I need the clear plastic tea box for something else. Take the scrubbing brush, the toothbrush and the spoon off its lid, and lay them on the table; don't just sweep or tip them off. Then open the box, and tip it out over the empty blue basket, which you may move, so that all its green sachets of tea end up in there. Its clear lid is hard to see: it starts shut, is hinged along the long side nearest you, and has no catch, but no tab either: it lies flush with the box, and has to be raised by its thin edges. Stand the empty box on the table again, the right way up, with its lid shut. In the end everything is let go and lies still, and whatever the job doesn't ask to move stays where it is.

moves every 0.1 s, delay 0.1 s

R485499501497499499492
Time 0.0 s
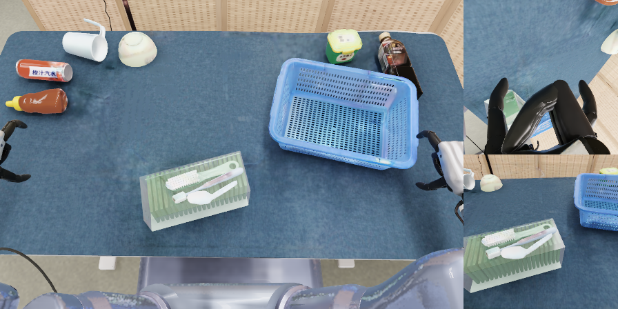C562 R604668335445574538498453588097e620595258 L387660336552575541493455589096e376586257

R470497502494498497492
R462496503493498498500
R477497502496499500500
R477497503496499500493
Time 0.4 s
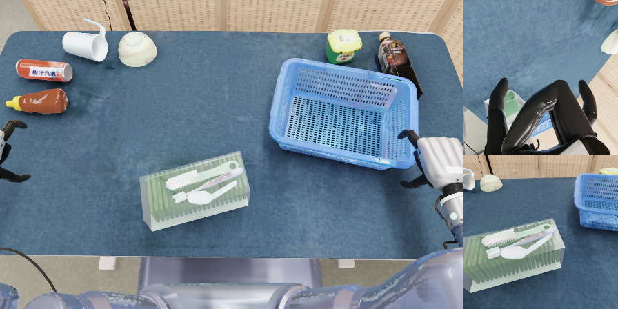C562 R593668336447579532495460591092e620592260 L387660336552575541493455589096e376586257

R472497505494499497493
R462495507493498498500
R477497505496499499500
R477497508496499500493
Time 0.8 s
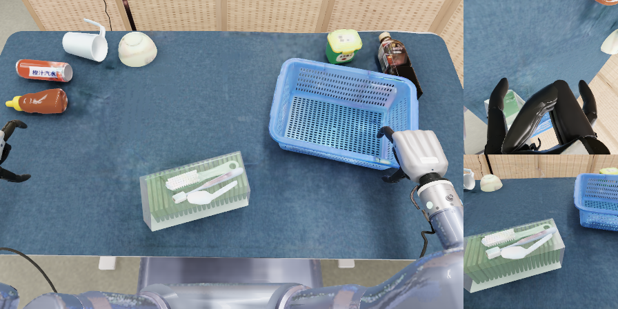C562 R582667337450583525492467594085e619590265 L387660336552575541493455589096e376586257

R472498512494499498493
R462495515494497500500
R476497509496498500500
R477498511496499500494
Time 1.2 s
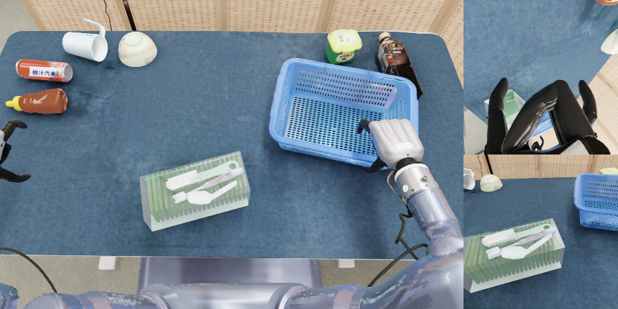C562 R571666342452586517489475596077e617591273 L387660336552575541493455589096e376586257

R473498516495499498494
R464495520495498499500
R476496512497499500500
R475497509496499500494
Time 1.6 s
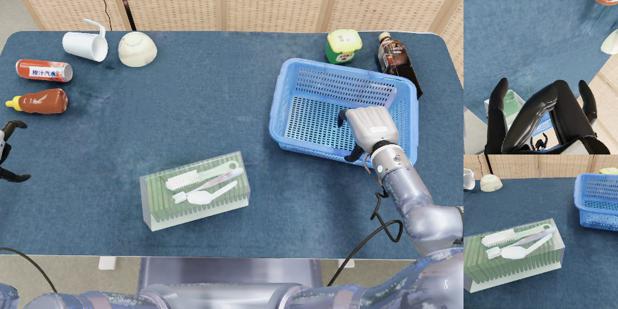C562 R561665347455588511487481597071e612591284 L387660336552575541493455589096e376586257

R471498510494499498494
R461495513494497498500
R475497508496498499500
R476497501496499499493
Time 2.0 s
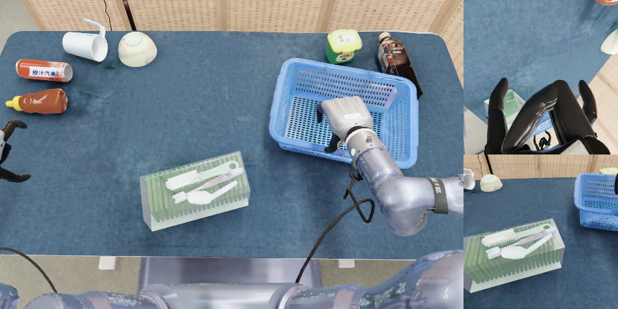C562 R550664351457590503484489598064e604590296 L387660336552575541493455589096e376586257

R471498496494499497493
R460495495494497498500
R474496497496498499500
R476497494496499499493
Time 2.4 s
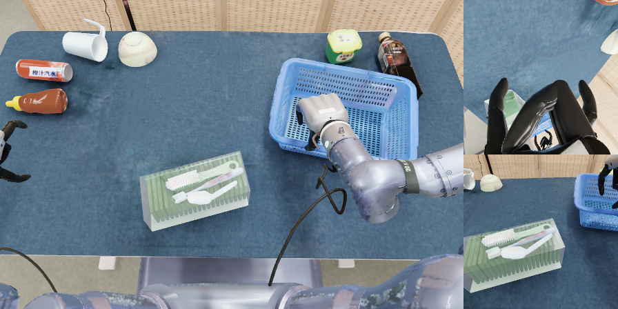C562 R539663350460592495482497598057e593589305 L387660336552575541493455589096e376586257

R472498491495499497493
R462496488494497498500
R476497493496499499500
R477498492496499498495
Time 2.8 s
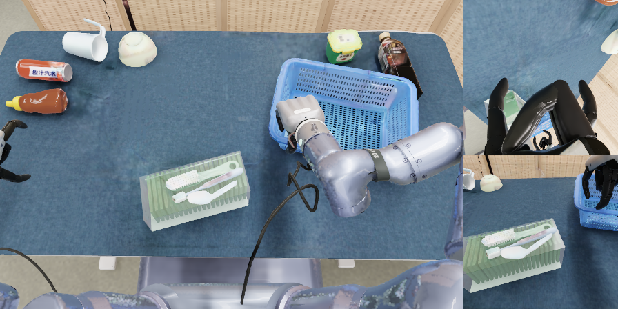C562 R528662346463592488480505598049e582588312 L387660336552575541493455589096e376586257

R472499490494499497495
R462497487493497498500
R478498492496499499500
R477500495496499498500
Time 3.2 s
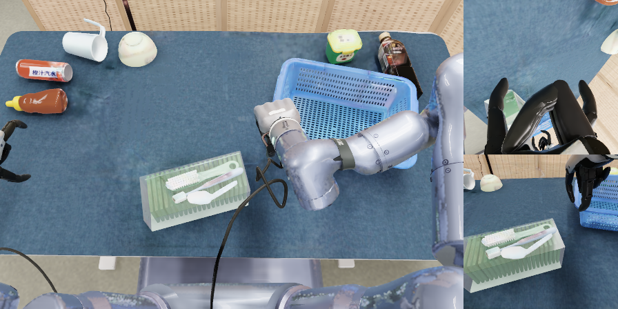C562 R517662343466592480478513597044e570587316 L387660336552575541493455589096e376586257

R472501496495499497500
R464499495494498499500
R477500496496498499500
R481501498497499499500
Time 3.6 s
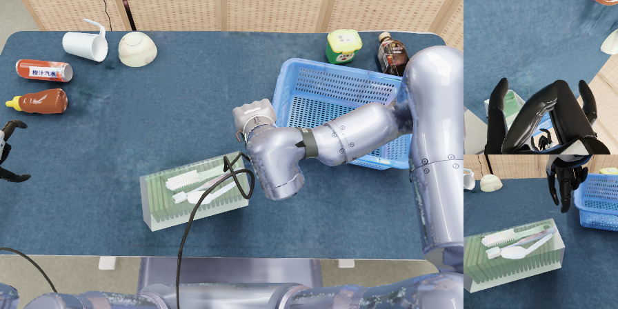C562 R507662341470592474478520595044e560586317 L387660336552575541493455589096e376586257

R482502499497499499500
R481501499497499500500
R486501499497499499500
R488501499
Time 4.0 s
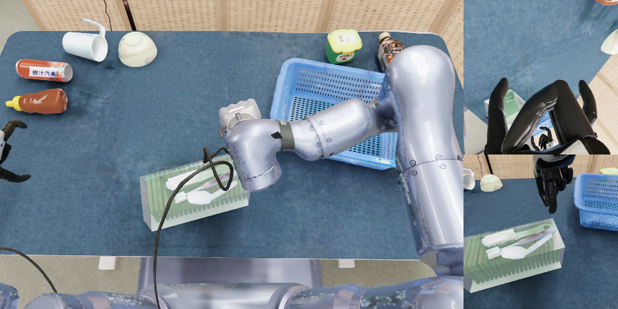C562 R500662341472591470477524594044e554586317 L387660336552575541493455589096e376586257

R489501499498499500500
R491501499
R491501500
R491501499498499499500
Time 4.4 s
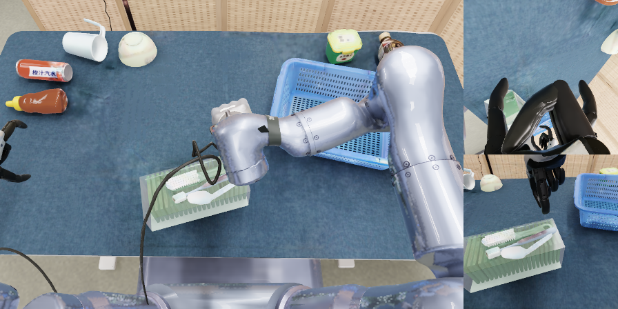C562 R497663341473591468477526594044e551586317 L387660336552575541493455589096e376586257

R492500499
R495500499
R498500499
hold
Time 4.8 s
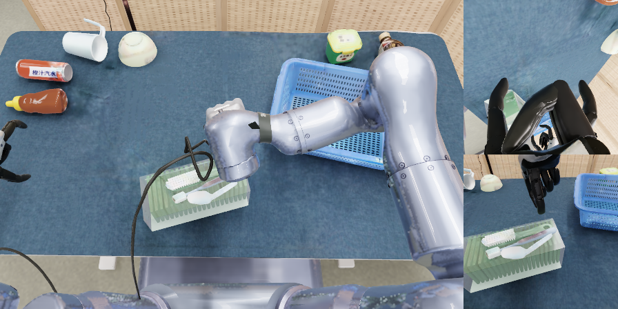C562 R495663341474590466476528593044e548586317 L387660336552575541493455589096e376586257

hold
R487501491500499499500
R475501482501497498500
R476501481500497498500
R477501482500497498500
R474501481501497497500
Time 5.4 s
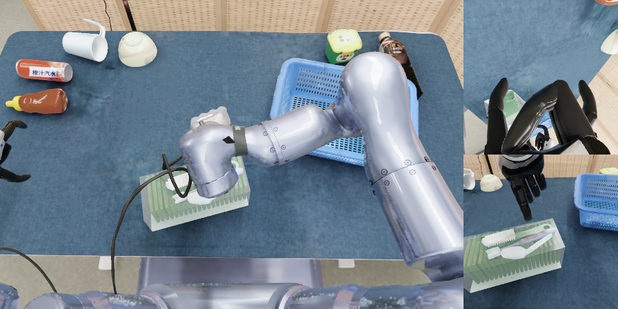C562 R487663335477591466474528593044e539587315 L387660336552575541493455589096e376586257

R477502482501497498500
R481507485501498498500
R482512486500499498500
R487517490
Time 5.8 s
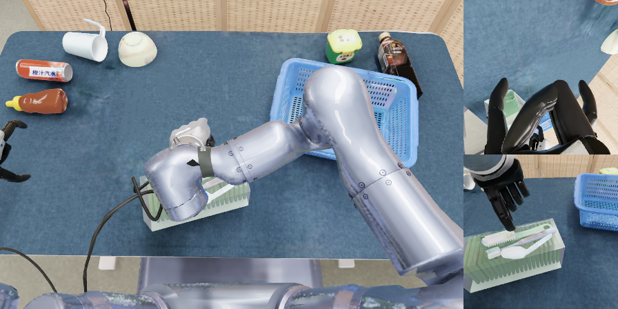C562 R478665329481592467472528592044e529588311 L387660336552575541493455589096e376586257

R495518496
R501514500
R501510500
R500506501501500500493
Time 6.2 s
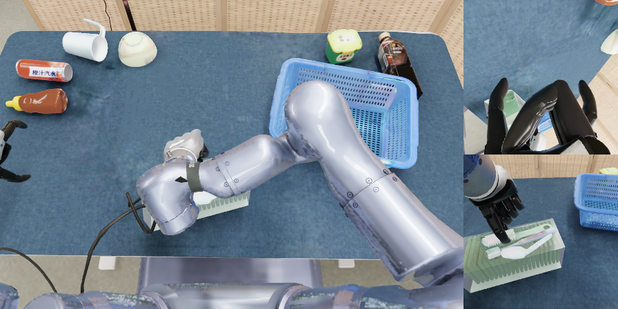C562 R476671327481592466471528592044e525592309 L387660336552575541493455589096e376586257

R500504501500500500493
R501502500
hold
R501501500500500500483
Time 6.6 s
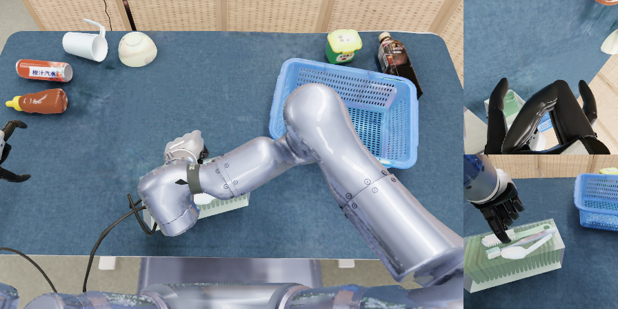C562 R475672327481592466471528592036e525593309 L387660336552575541493455589096e376586257

R501501500500500500482
hold
hold
hold
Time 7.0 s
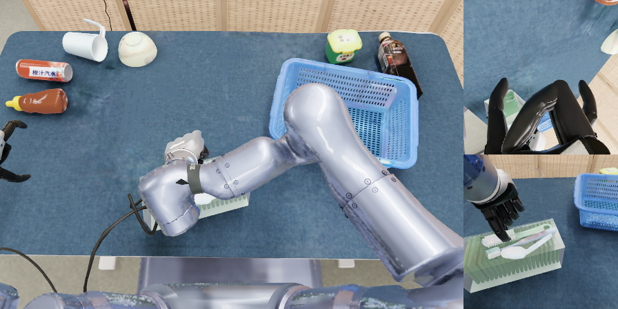C562 R476672327481592466471528592025e526592309 L387660336552575541493455589096e376586257

R500494500500500500507
R500487500
R502481503
R504478505
R514483512
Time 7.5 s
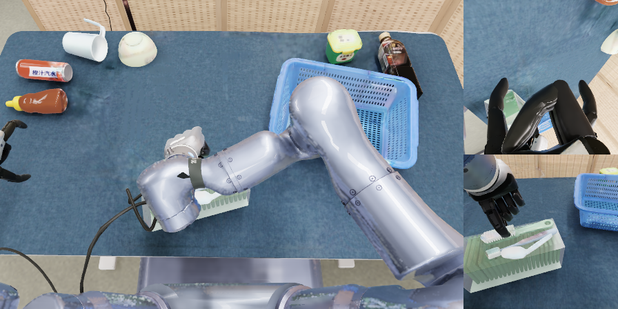C562 R477668327482592466471528592025e527590310 L387660336552575541493455589096e376586257

R523489519
R526493521
R521495518
R517496515
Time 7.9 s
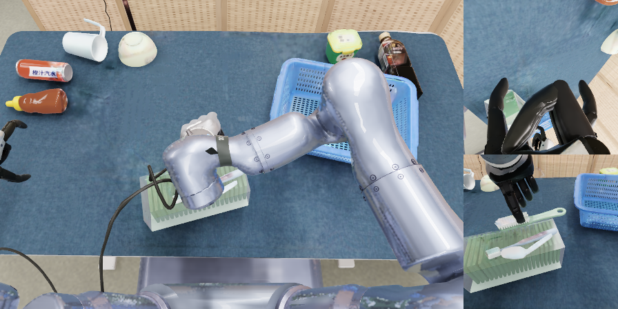C562 R485664334482592466471528592025e536587314 L387660336552575541493455589096e376586257

R509497509
R507496508
R507497507
R509497509
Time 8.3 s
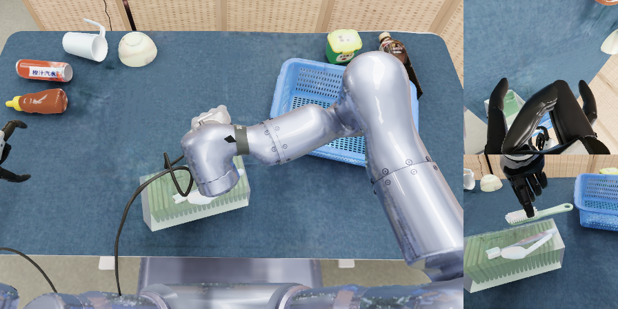C562 R490663337481592466471528592025e542586315 L387660336552575541493455589096e376586257

R507497507
R505497506
R505497506
R505497506
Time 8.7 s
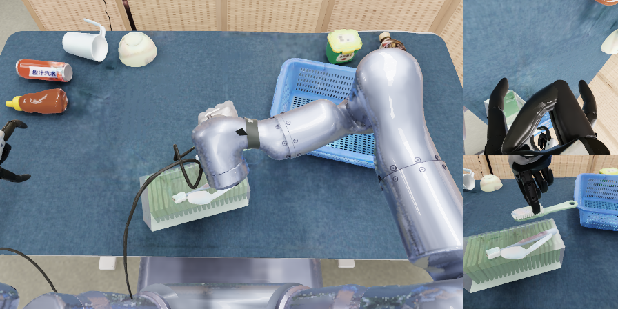C562 R493663339481592466471528592025e545586316 L387660336552575541493455589096e376586257

R506497507
R503498504
R501498503
R499498501
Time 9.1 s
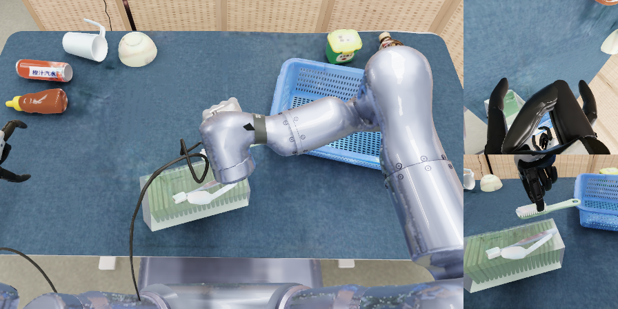C562 R494662341481592466472528592025e547586317 L387660336552575541493455589096e376586257

R499499502
R499499502
R499498501
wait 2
R497500516
R495502530
R495503535
R496512531
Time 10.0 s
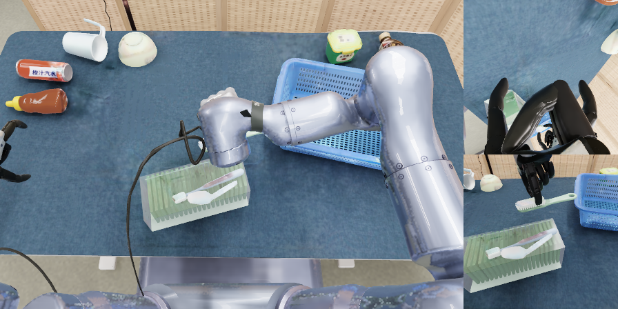C562 R493662349482592467471527592025e547586317 L387660336552575541493455589096e376586257

R495520529
R496520523
R497525516
R498533511
